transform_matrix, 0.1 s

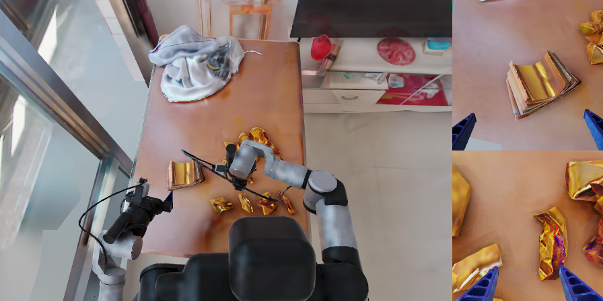R 411 -2 83, 4 10 -99, 98 -20 2, 59. L 342 312 217, 78 -23 -58, -27 -96 3, 103. Camera 47 46 1258, 39 1 -92, -2 -100 -2
right matrix: 0.202 0.979 0.039 0.411 0.974 -0.205 0.099 -0.002 0.105 0.018 -0.994 0.083; gripper: 0.059
left matrix: 0.563 -0.267 0.782 0.342 -0.133 -0.963 -0.233 0.312 0.815 0.027 -0.578 0.217; gripper: 0.103

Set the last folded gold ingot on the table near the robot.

right matrix: 0.202 0.979 0.036 0.422 0.974 -0.205 0.100 -0.010 0.105 0.015 -0.994 0.091; gripper: 0.058
